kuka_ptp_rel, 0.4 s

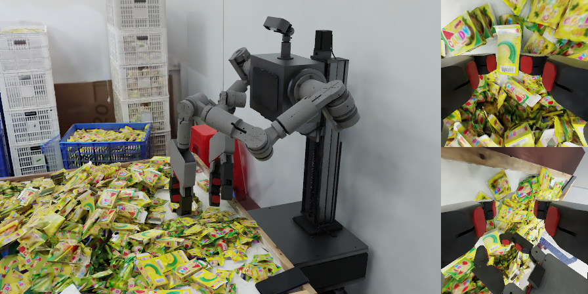R joints 145 -104 -145 -94 -140 -90 77, 353 170 74, 25 60 -76, -10 80 59, 106. L joints -145 -96 144 -67 -46 95 123, 508 127 32, 2 -19 -98, 2 98 -19, 29. Camera 903 1675 883, -32 -88 -34, -94 34 0

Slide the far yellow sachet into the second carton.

R: PTP_REL {A1 -0.58, A2 0.31, A3 -1.29, A4 0.72, A5 -0.26, A6 1.74, A7 -0.43}
R: GRIP(105.7)
L: GRIP(18.8)
